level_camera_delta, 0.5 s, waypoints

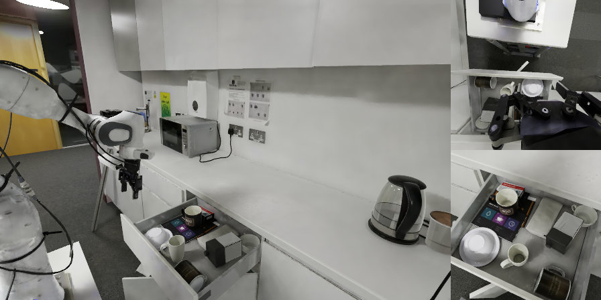R -385 462 803, -12 99 -11, -76 -2 65, 88. Camera 578, 1 30 95, 100 -2 0

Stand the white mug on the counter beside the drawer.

R540530490509502491484
